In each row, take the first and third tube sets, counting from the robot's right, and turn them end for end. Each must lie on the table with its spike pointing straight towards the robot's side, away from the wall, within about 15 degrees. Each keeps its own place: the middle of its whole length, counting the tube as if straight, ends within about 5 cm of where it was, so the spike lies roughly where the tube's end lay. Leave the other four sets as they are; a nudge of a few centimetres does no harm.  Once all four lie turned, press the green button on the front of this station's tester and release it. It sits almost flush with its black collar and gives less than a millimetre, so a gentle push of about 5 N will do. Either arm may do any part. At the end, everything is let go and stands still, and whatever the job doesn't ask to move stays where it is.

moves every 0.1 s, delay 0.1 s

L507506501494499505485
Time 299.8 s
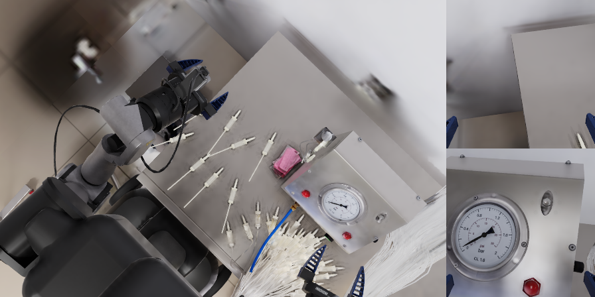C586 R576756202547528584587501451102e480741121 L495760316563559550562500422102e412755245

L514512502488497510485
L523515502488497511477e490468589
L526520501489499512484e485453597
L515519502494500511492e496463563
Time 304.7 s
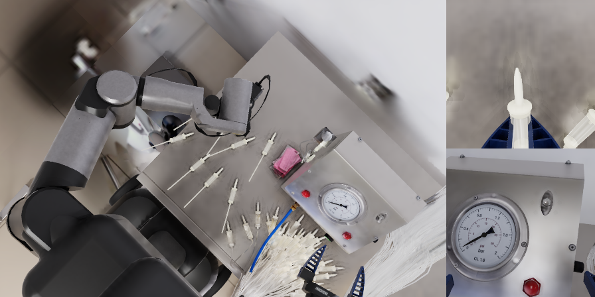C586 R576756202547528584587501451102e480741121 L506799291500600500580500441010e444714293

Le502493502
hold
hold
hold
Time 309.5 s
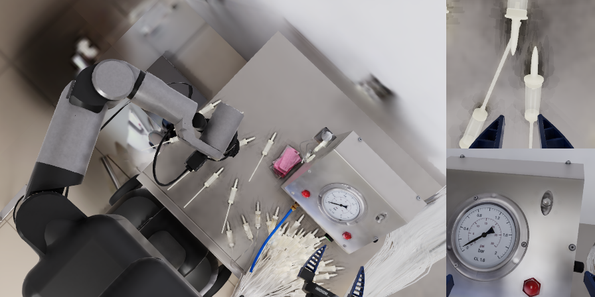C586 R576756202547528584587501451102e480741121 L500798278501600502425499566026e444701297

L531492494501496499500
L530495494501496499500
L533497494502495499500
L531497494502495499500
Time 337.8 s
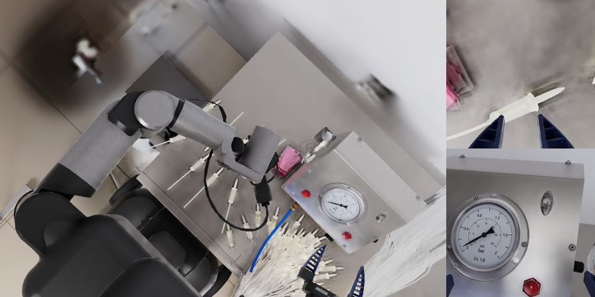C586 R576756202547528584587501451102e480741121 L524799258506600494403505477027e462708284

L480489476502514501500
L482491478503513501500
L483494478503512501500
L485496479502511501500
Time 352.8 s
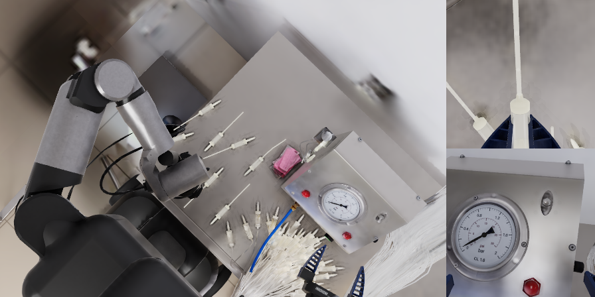C586 R576756202547528584587501451102e480741121 L479797253503600503479497598011e442697298

L500500500502553502500
L500500500502553502500e501499499
L501500501502552502500e498504501
L500500500501552502500
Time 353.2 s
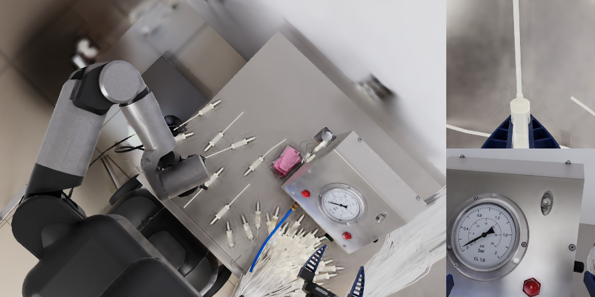C586 R576756202547528584587501451102e480741121 L479797253503600504557495582011e445693298

L500500500502552501500
L500500500502552501500e503499499
L500500500502553502500e500504500
L500500499502553502500
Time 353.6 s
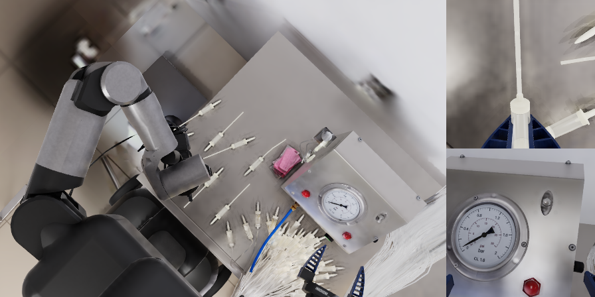C586 R576756202547528584587501451102e480741121 L479797253504600503600496505011e447691297

L500500500502546502500
L500500500501539502500e502500499
L496504491502529500500e502511498
L491508482503518498500
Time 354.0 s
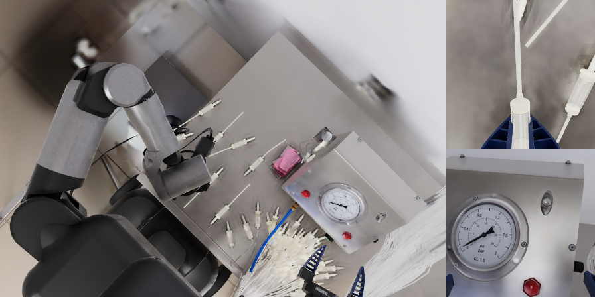C586 R576756202547528584587501451102e480741121 L479797253504600504587498451011e448691297

L491506484501511500500
L493508489501509500500
L496511491502510499500
L493512489502510500500
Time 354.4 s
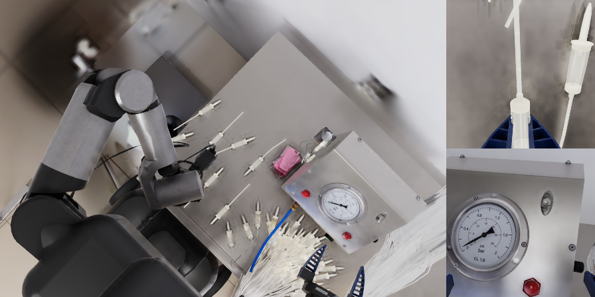C586 R576756202547528584587501451102e480741121 L476801247507600506576499435011e452696294

L495510492502508500500
L496506495501504500500e500509498
L498505498e497508500
L500506499
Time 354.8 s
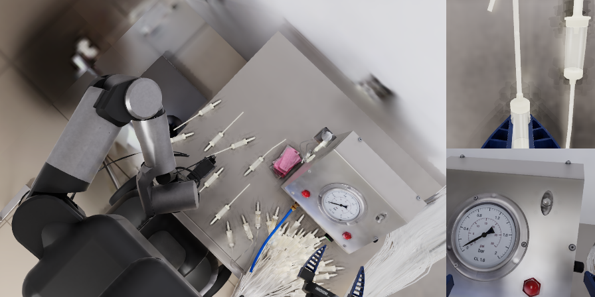C586 R576756202547528584587501451102e480741121 L475804245508599508571500430011e453700293

L500507500
L500507499
L499507499
L500505499
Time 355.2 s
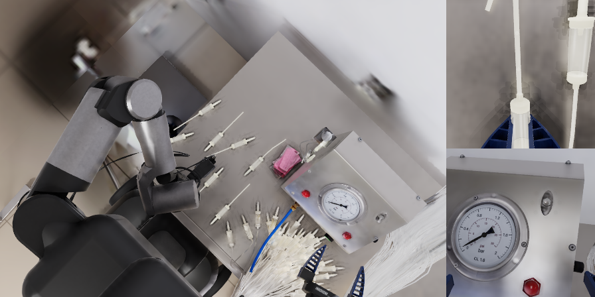C586 R576756202547528584587501451102e480741121 L475806245508599508571500430011e453702292

L499504498499501500517
L500503498499501500517
L499502500500500501510
hold
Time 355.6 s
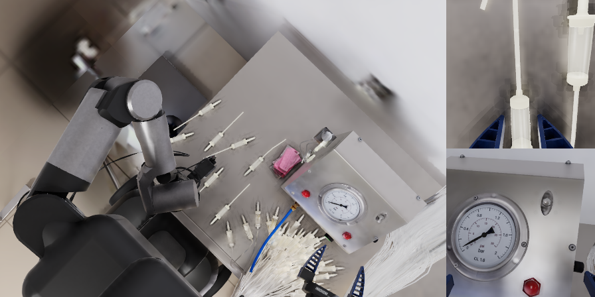C586 R576756202547528584587501451102e480741121 L475807245508599507571500430026e453702292

hold
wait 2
L500487499
L499475498
Re504490484 L498475504499493499500
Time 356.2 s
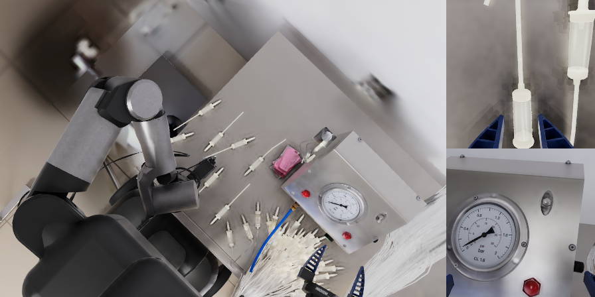C586 R576756202547528584587501451102e480740121 L474804244507599507571500429027e453700293

Re506487479 L495480511498486499500
R497503500 L490481520499484499500
L488479524499485499500
Re506489484 L490485519499490500500
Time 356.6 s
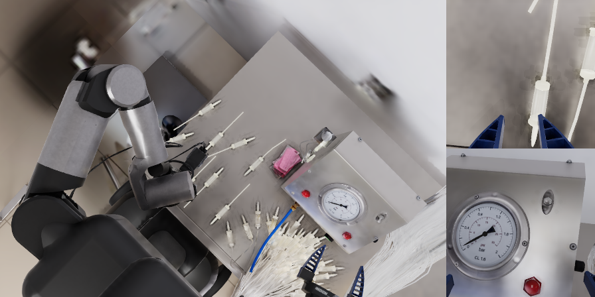C586 R576756202547528584587501451102e482738117 L471795250507600507583498444027e445694298

R501508499499500501479e508487481 L490487520499489499500e467490511
R497520499496499502479 L487486525498487499500e457489512
R499516499497500501489 L488490520499489500500
R498522499498500501479 L489491519499489500500
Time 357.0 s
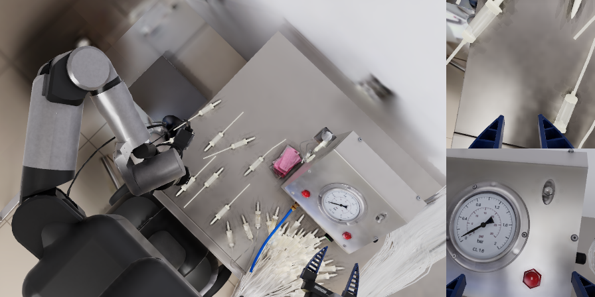C586 R576760202546530583587500452082e483736114 L467790259506600506591497458027e431688302

R498532498497500502479e505495492 L485490524498488500500
R499528499498501503489e507493490 L488491523499489499500
R498530498497500502478 L488492522499489499500
R497535497497500502479 L485492525499487500500e462491498
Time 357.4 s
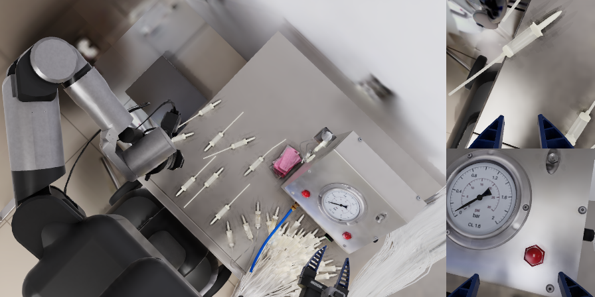C586 R575771201545534582588500452057e484736113 L461786268506600505596496473027e418682303

R498529497498501502489 L488494524500489500500e468495497
R499525498498501502478 L489496520499490500500
R500524498498501501479e508497495 L489496518499490500500
R500522498498501501489e509496493 L491496518500491500500
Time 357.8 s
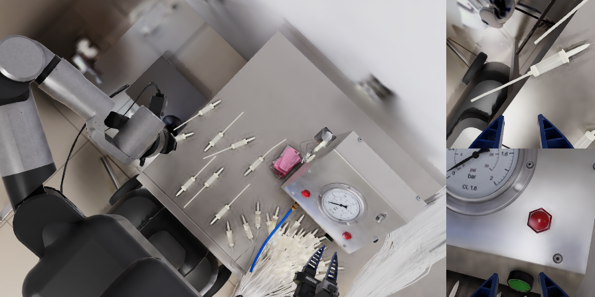C586 R574783201544538581588500452022e485737115 L456783278505600505599496490027e405679302

R498520497497500501500 L493497514499493500500
R500514497 L495498510499495500500
R501511496498501501479 L496498509500495500500
R500510497498501501479 L496498507500494500500
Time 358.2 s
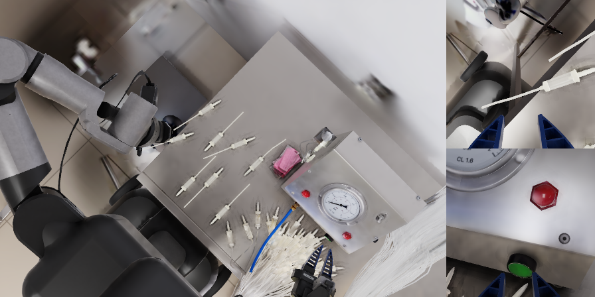C586 R573789201543541580588500453008e487737114 L453783282504600504600496498027e400677300

R500509497498501501492 L497498507500494499500
R501508497 L498499506500496499500
R501507497e507495493 L497500505499496500500
R501507496e508495492 L497499504499496500500
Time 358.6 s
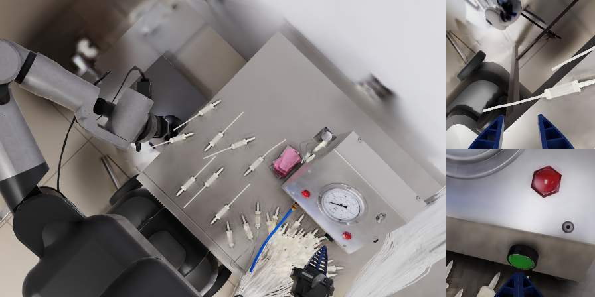C586 R573791201543542580588501452000e487737114 L452782285504600504600496504027e398676300

R500509495498500501500 L497499505500495500500
R500508495 L498499504500496500500
R501504497 L499500502
R501503497
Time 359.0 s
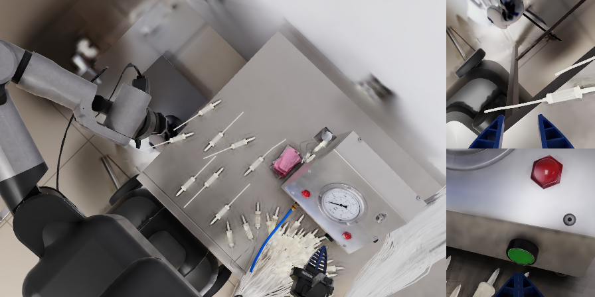C586 R573793201542543580588501453000e489737113 L451782286504600504600496509027e397675299

R501503496
R501502496
R501502496
R500502497
